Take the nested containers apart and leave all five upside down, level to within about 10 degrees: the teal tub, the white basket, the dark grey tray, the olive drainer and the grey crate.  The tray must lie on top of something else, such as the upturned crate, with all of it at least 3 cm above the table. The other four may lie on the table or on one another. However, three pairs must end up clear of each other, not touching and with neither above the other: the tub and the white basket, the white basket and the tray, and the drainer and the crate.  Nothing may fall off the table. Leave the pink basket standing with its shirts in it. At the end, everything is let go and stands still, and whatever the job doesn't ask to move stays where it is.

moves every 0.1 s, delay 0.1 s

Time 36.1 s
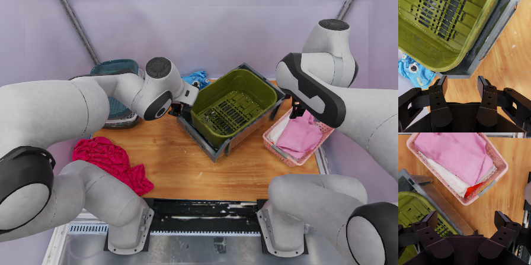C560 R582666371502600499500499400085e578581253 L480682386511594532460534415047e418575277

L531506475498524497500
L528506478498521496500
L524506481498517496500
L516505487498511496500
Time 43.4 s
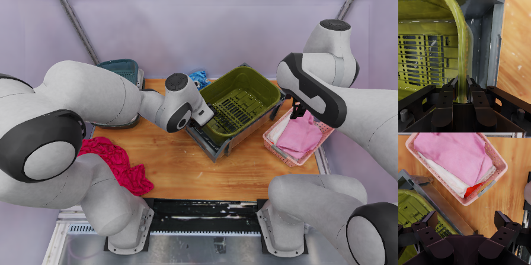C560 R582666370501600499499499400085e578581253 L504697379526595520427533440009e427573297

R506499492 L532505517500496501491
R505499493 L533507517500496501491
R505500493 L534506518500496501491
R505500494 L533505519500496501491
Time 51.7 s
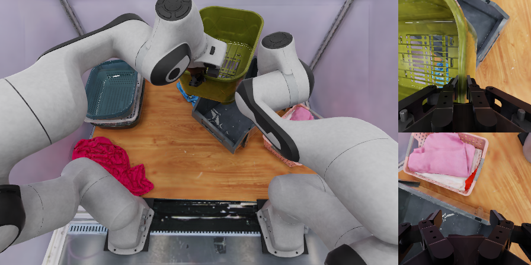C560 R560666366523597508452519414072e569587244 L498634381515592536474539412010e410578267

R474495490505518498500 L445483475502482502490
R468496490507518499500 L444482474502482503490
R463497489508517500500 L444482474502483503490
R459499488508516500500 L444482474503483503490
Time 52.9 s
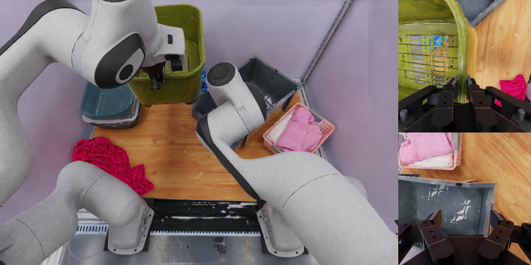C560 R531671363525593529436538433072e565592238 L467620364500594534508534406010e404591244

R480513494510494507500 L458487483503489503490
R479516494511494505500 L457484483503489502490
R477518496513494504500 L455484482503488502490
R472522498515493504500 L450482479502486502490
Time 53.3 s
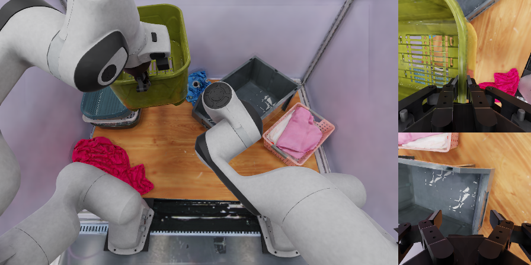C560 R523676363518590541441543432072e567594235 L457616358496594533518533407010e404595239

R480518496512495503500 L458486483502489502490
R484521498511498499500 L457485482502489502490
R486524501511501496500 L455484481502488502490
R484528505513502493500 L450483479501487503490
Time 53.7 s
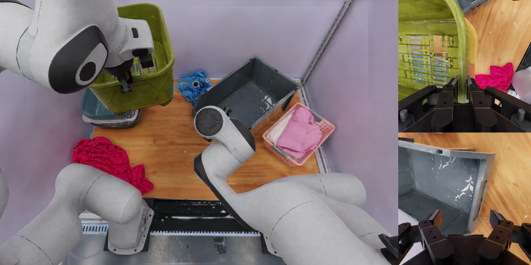C560 R516681362516584552444551434072e565596233 L449612354492595532526533409010e405598235

R490522507510503494500 L458486484502489503490
R493525511510506490500 L470491490502493502490
R493526514511509486500 L481496495502496502490
R491530517514511481500e430550494 L486500498502497502490
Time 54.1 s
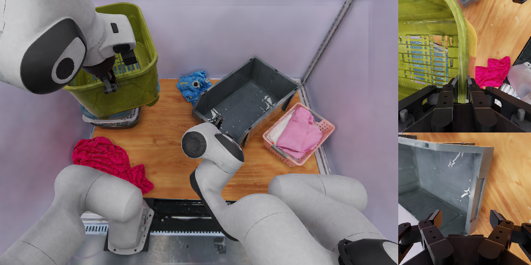C560 R512692362525576560448562442072e553602233 L441608349489595530533532411010e407601232

R491533519516512478500e425565493 L488501498502498502490
R494533521517513475500 L488501499502498502490
R496530522519514474500 L489501498
R497527522519514474500 L492502498
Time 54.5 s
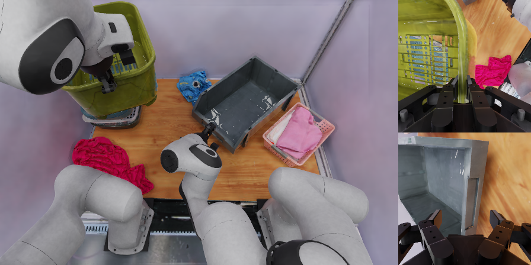C560 R508705364544563564456577455072e535615233 L439607350487594531534533412010e407601232

R497523520518512477500e452596495 L496502497
R497518519515510480500e463591496 L499503498
R499509515512507485500 L501503499
R499509512510507489500 L501503500
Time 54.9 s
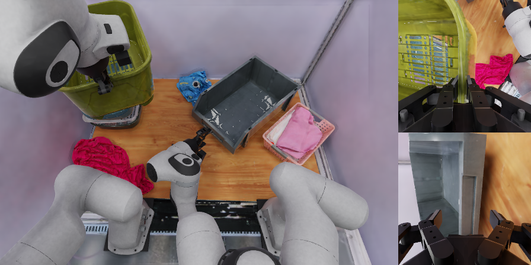C560 R506712368559546567468589468072e524631233 L437607349487594532535534413010e406602231

R500510509508507491500 L502502501
R501512507506507493500e489551502 L502500502
R501513507505507494500e490548504 L502499502
R502512507505507494500 L502498502
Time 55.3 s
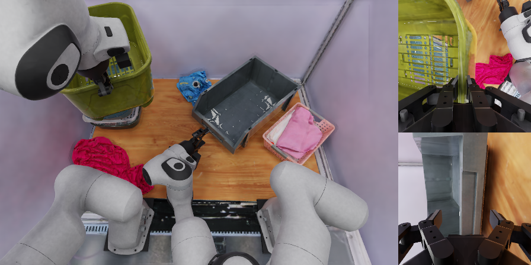C560 R504714369564535568475594475072e520643233 L437608348487594531535534413010e406603230

R502512508504506494500 L502499502
R502513507504506494500 L501499502
R503513507504506495500 L501499502
R504511505503506497500 L500499502
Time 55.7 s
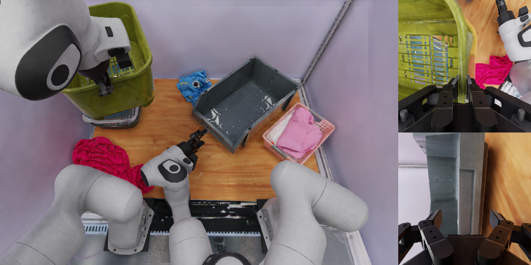C560 R504717370568529568480596479072e518650234 L437608348487594532534534413010e405603231

R504508505502505498500
R505505504501504499500
R506504503501504499500
R507504502501504500500
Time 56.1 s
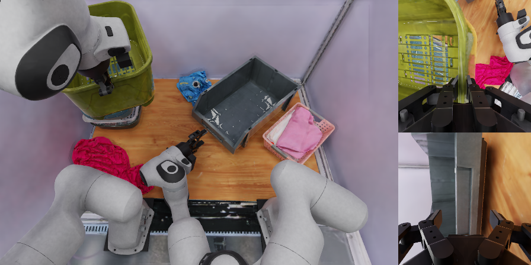C560 R503718371569527567481596481072e517653235 L438608349487594532534535413010e405603231

R507504502501504500500
R505504503501503500500
R503503503
R501501502
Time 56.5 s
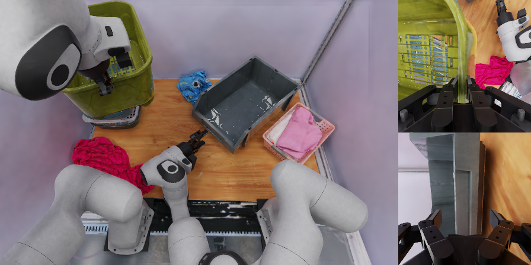C560 R505719371571526565480596483072e517655235 L437608349487594532534535413010e405603231

hold
hold
hold
R500500498
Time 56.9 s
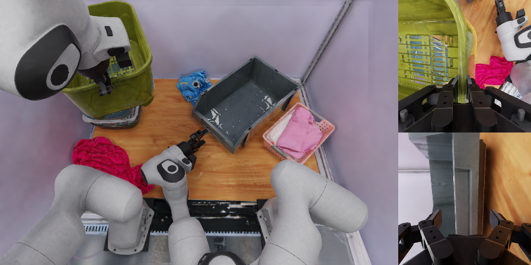C560 R505719372571525566481597484072e517658235 L437608349487594532534535413009e405603231

hold
hold
hold
hold
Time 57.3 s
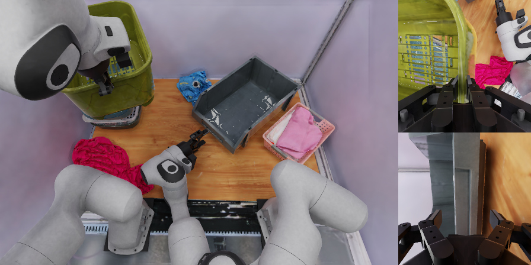C560 R505719372571525565481597483072e517658235 L437608349487594532534535413009e405603231

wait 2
R507502505
R514504512499501500500
R514504512
R518506517
R517508519
R517509519
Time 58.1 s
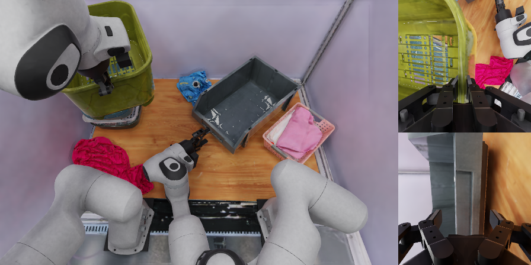C560 R508720374573525564481597483072e516658236 L437608349487594532534535413009e405603231

R513508515
R511507513
R509506512
R509505512
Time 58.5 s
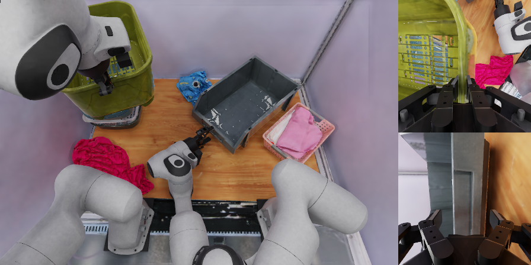C560 R512721377573526563481597482072e515658238 L437608349487594532534534413009e405603231

R510505513
R510505514
R510506514
R509505513
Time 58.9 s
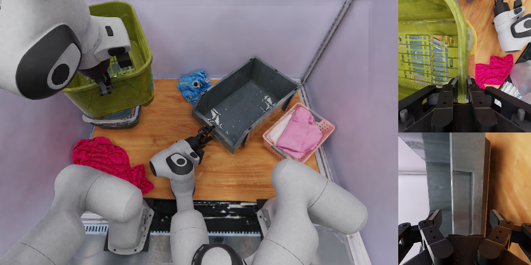C560 R514722379573526563481596482072e514658239 L437608349487594532534534413009e405603231

R506504511
R504503509
R502503508
R502503507
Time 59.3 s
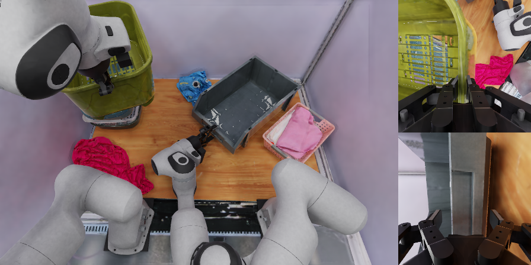C560 R515722380573527563481596482072e514658239 L437608349487594532534534413009e405603231

R502503507
R503502507
R503501506
R502500504
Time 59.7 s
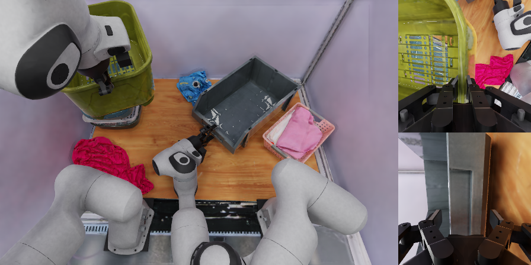C560 R515723381572526564481596482072e514659239 L437608349487594532534535413009e405603231

R500499502
hold
R498500499
R498500498
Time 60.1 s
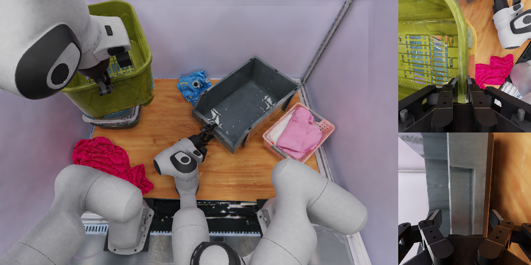C560 R516723382572526565481597482072e514660240 L437608349487594532534534413009e406603231

R498500498
R498500498
R498500498
R498500498
R498500498
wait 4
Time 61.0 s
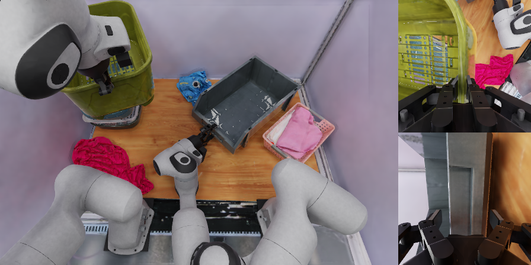C560 R515723382571526565481597482072e514660239 L437608349487594532534534413009e406602231

hold
R501499499500501501460
R501499499500501501460
R501499500500501500460
R501499500500501500460
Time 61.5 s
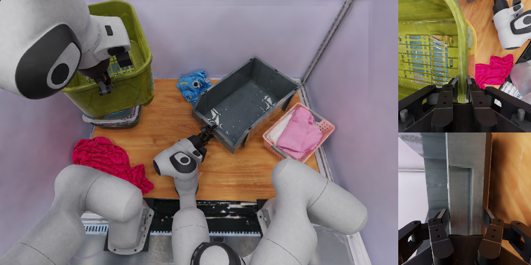C560 R515722382572526565481597483045e514660239 L437608349487594532534534413009e406602231

R501501499499501500460
R501501499499501500460
R501501499499501500460
R501501499
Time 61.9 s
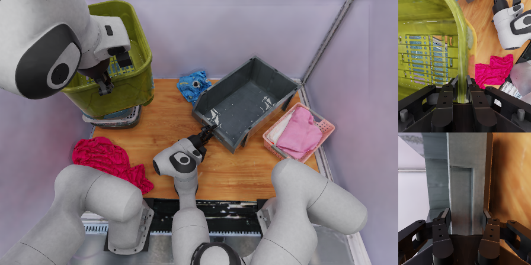C560 R515722382572526565481597483045e514660239 L437608349487594532534534413009e406602231

R501501499
R501501499
R501501499
R501487499
R501472499
R500458499500500500490
R500448498
R501444496
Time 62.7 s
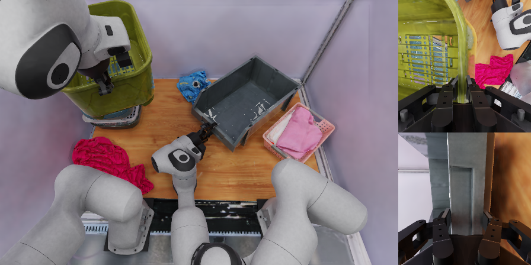C560 R515717383572525564481597483043e514659239 L437608349487594532534534413009e406602231

R502443494501498499460
R503440495500498499460
R505437498500498499460e511459489
R507434501499497500490e511455492
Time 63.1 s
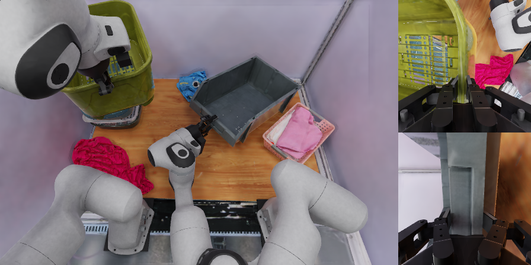C560 R514699383572526564480597483040e516653236 L437608349487594532534534413009e406602231

R509433503498497501460
R510433505497497502460
R510432506496496503461
R510434509495496504490
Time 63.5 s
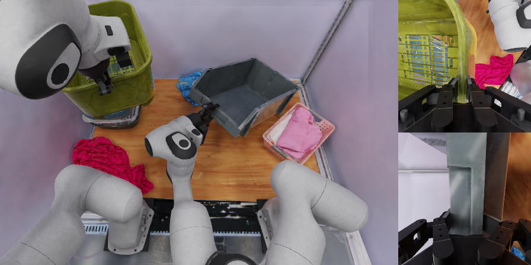C560 R517680384572528564479596481037e518644235 L437608349487594532534534413009e406602231

R510436510494495505463
R511439513492495508464
R512442516491495510466
R511445516488495513469
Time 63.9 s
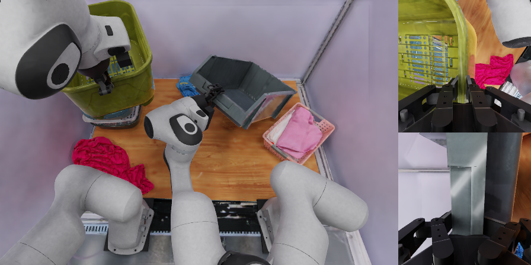C560 R520662387570534563475594477027e520635236 L437608349487594532534535413009e406602231

R510446516485495516477
R505446514483495518491
R501443512482496519493
R495443508482497520493
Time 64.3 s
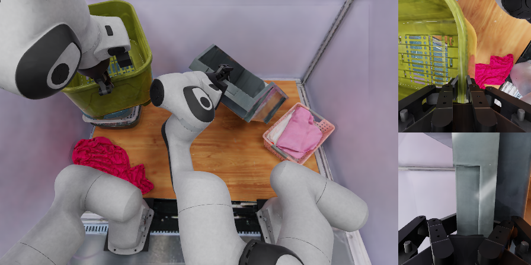C560 R525647390562554558461584463007e524619240 L437608349487594532534534413009e406602231

R491442505482497520493
R486444502483497520493
R483446500483497520493
R480450497484497520492
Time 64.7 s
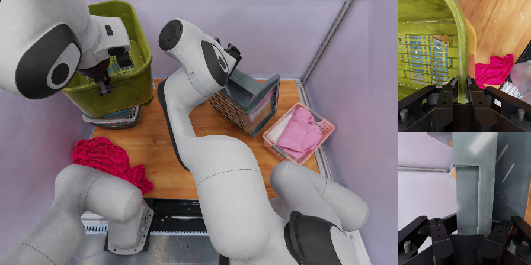C560 R525632390546578542444562445008e533600250 L437608349487594532534534413009e406602231

R479451496484498519492
R483461500490498514491
R488469504496498508491
R492478508501499504490
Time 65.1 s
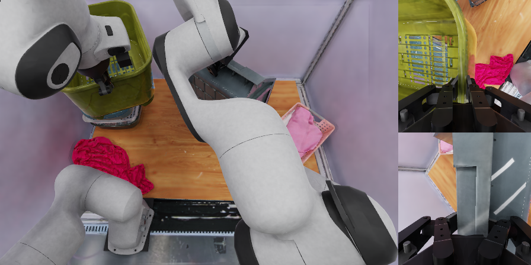C560 R521625387533590529437544436009e538591257 L437608349487594532534534413009e406602231

R496483507503499501490
R497485505504500500490
R497484504504500499491
R498485504504500499491
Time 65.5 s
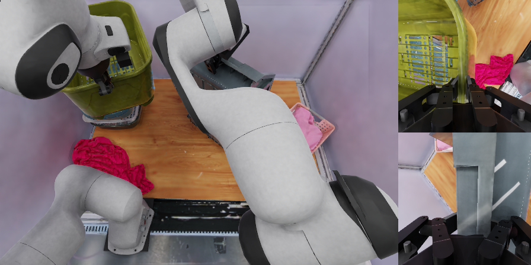C560 R520623388531591528436541435008e540589259 L437608349487594532534534413009e406602231

R500487504504500499493
R502491503503501499493
R504496503502501499493
R505499502
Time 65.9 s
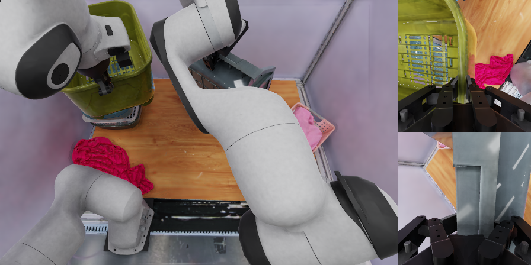C560 R519620388530591530437543435007e540589259 L437608349487594532534534413009e406602231

R504501501
R502502501
R501502501
R500503501
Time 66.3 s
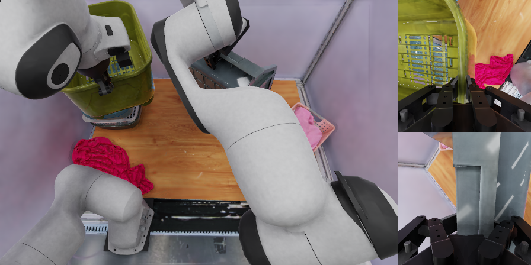C560 R520619389531590531437544436007e540589259 L437608349487594532534534413009e406602231

R500503500
R499503501
R499502501
hold
